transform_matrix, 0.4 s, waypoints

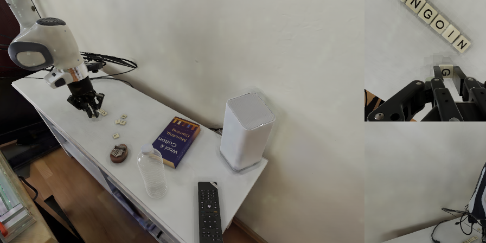R 380 56 35, 0 -3 -100, 66 -75 2, 17. Camera 164 -610 563, 53 48 -70, 65 -76 -3
matrix: 0.749 0.662 -0.001 0.380 0.662 -0.749 -0.028 0.056 -0.020 0.020 -1.000 0.035; gripper: 0.017

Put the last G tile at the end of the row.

matrix: 0.446 0.895 -0.006 0.407 0.895 -0.446 0.001 0.039 -0.002 -0.006 -1.000 0.043; gripper: 0.000
